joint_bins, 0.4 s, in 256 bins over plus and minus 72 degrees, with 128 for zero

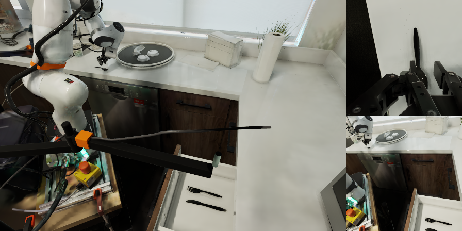R joints 40 22 27 -122 55 150 70, 193 613 53, -38 53 -76, 81 59 0, 30. Camera 157 -695 615, 30 70 -65, 92 -40 0

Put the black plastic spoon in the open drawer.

131 132 128 132 126 128 128 87
